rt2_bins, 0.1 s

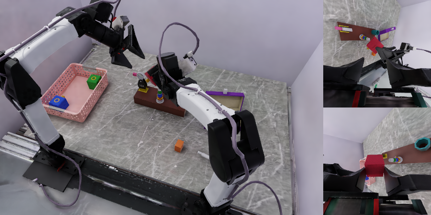R 368 17 223, 80 39 -45, -11 -65 -75, 54. L 358 99 289, 42 -61 -67, 8 -71 70, 74. Camera -211 -204 799, 59 21 -78, 33 -95 -1

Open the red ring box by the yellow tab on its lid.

0 119 127 131 134 151 124 218 119 130 131 142 112 116 152
